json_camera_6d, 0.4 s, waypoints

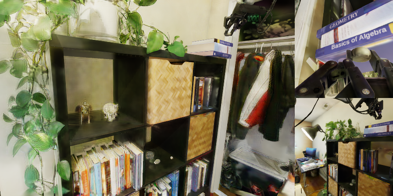R 515 -411 923, -12 69 71, -99 -4 -13, 35. Camera -103, 3 -98 -19
{"arm": {"position": [0.515, -0.411, 0.923], "rotation": [0.059, 0.723, -0.688, -0.991, -0.042, -0.129], "gripper": 0.035}}

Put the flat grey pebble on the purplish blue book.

{"arm": {"position": [0.506, -0.427, 1.000], "rotation": [0.062, 0.729, -0.682, -0.994, -0.015, -0.106], "gripper": 0.000}}
